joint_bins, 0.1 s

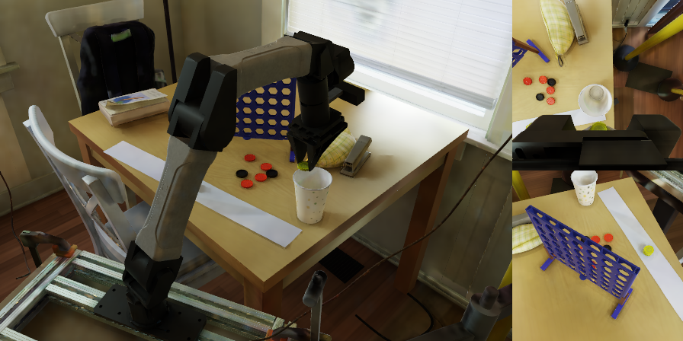R joints -25 119 116 -74 1 3, 369 -170 176, 20 -10 -97, -46 -89 0, 28. Camera -405 -364 726, 75 30 -59, 37 -93 0

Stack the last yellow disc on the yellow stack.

131 124 122 129 128 128 41
